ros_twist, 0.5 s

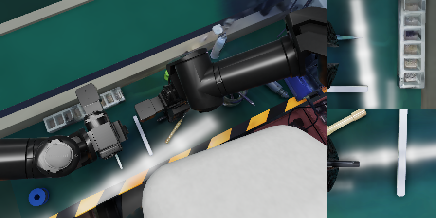R 321 32 16, -7 16 -99, 92 39 0, 8. L 256 199 93, 16 6 -98, 35 -94 0, 23. Camera 148 58 846, 23 -2 -97, -7 -100 0

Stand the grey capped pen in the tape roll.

right_twist: {linear: {x: 0.000, y: 0.000, z: 0.041}, angular: {x: 0.00, y: -0.01, z: 0.00}}
right_gripper: {position: 0.000}
left_twist: {linear: {x: 0.000, y: 0.000, z: 0.000}, angular: {x: 0.00, y: 0.00, z: 0.00}}
left_gripper: {position: 0.024}
